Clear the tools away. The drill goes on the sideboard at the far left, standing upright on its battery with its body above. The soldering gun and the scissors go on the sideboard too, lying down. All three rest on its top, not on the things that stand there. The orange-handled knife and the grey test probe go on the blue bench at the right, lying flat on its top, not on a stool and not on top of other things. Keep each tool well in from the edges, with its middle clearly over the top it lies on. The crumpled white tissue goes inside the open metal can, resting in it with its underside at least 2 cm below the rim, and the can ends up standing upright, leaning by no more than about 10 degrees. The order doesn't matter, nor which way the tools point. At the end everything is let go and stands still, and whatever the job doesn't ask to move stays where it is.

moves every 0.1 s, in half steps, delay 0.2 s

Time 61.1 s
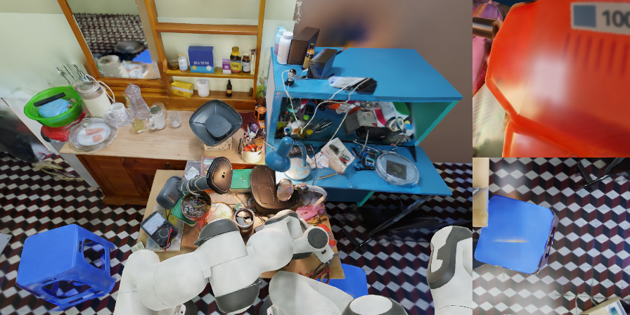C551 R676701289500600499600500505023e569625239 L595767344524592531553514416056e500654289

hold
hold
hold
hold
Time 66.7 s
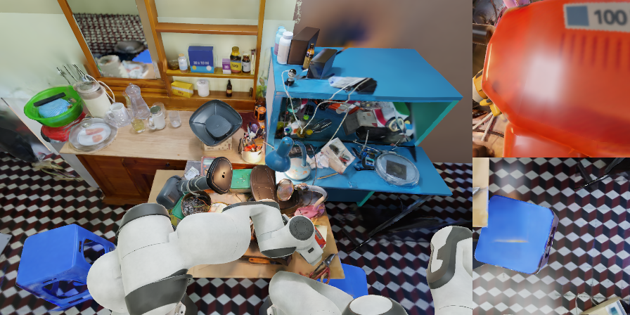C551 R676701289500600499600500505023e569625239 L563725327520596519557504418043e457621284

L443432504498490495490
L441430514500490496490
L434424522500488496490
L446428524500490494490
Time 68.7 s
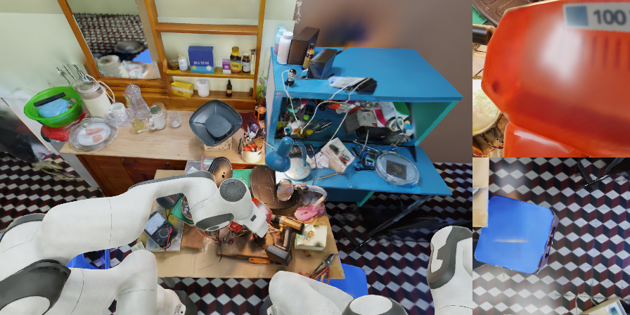C551 R676701289500600499600500505023e569625239 L512701340514598516576499435043e401623279

L438432562508484495490
L435430565508484495490
L424428570510484495490
L437432564510486495490
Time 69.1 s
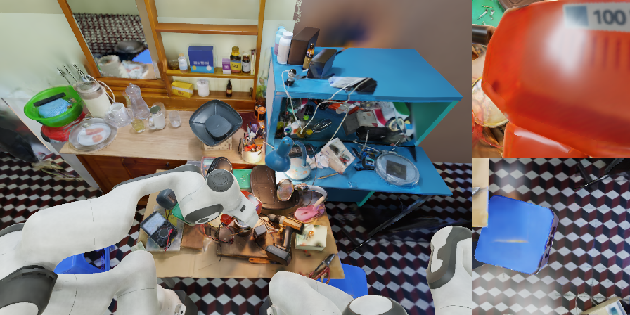C551 R676701289500600499600500505023e569625239 L503698346514598516581499441043e395626276

L434430567510486495490
L431428570510484497490
L424426576511484498490
L437430570511486498490
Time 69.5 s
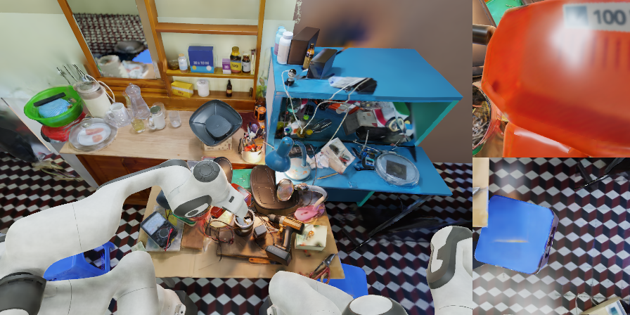C551 R676701289500600499600500505023e569625239 L493694351513598517584498446043e391629272

L434430573511484498490
L430432576509484499490
L423432584509482499490
L435436576511484500490
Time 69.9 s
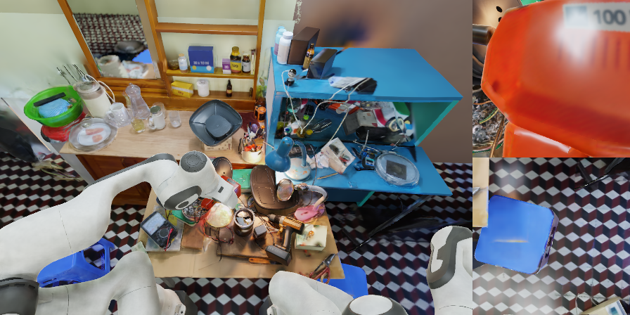C551 R676701289500600499600500505023e569625239 L484691358512598518587498451043e388630269

L431438579511484500490
L428440582511482500490
L422440588510480502490
L433442579510484502490
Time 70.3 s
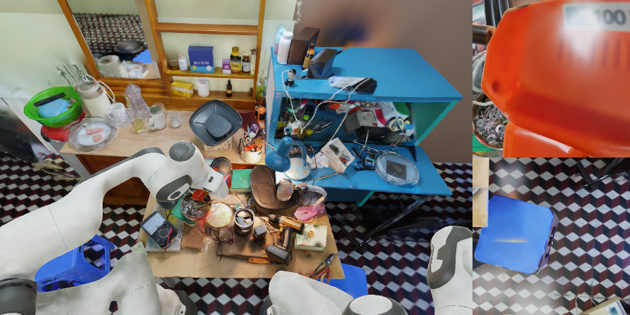C551 R676701289500600499600500505023e569625239 L475688365512598519590497456043e388631267

L431446585509484504490
L429450591509484504490
L424452599511482506490
L435456591511482506490
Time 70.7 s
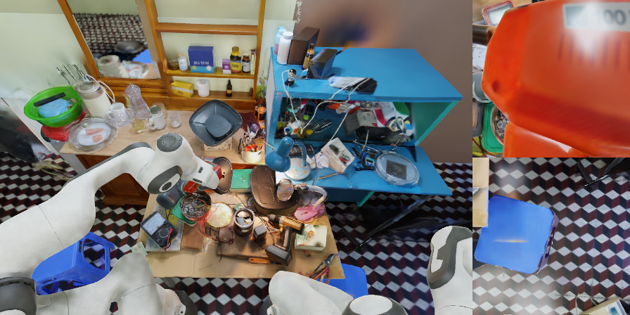C551 R676701289500600499600500505023e569625239 L467686372512597520592496462043e388631266

L435458597510484508490
L435462604512486509490
L431464615514488509490
L439464603514488508490
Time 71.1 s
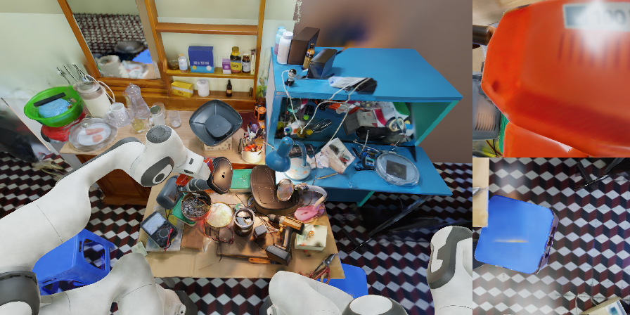C551 R676701289500600499600500504023e569625239 L458686380512597520594496467043e389630267

L438468607514488508490
L437470609514488509490
L432472616515488510490
L444470603514490509490
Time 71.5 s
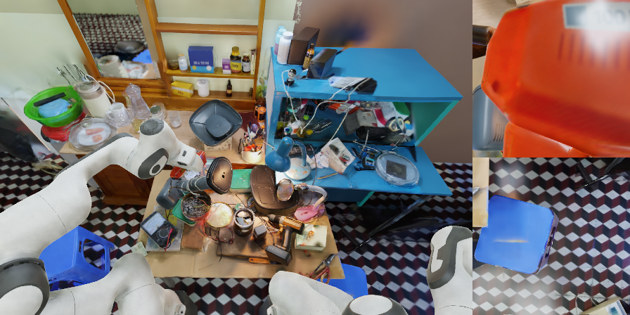C551 R676701289500600499600500504023e569625239 L450687389511597522595496469043e392628271

L446472608514490509490
L449474611514490509490
L448476619512488507490
L458472604512490507490
